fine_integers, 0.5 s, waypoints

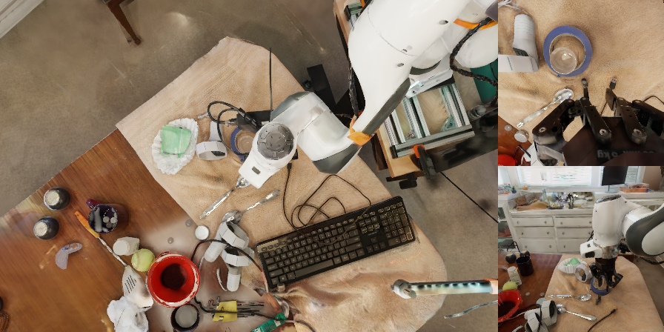R 461 175 108, -3 -2 -100, -98 19 3, 35. Camera 555 292 1152, -3 -11 -99, -97 26 0
46084,17496,10811,19813,-23909,-55,3520

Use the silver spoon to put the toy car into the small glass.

47641,18364,9073,21940,-22440,-39,3530
